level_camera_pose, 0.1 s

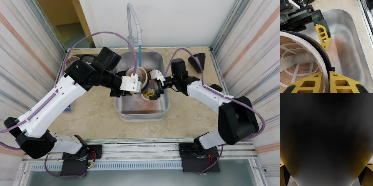R 20 625 390, -97 24 -7, -10 -12 99, 81. L -36 546 326, 61 78 14, -15 29 -94, 3. Camera 849, -1 87 49, 100 1 0
R505656348403524493490488599081 L491637332561578514485529406003

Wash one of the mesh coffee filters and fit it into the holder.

R505656348403524493490488599040 L491637331561578514485529405000
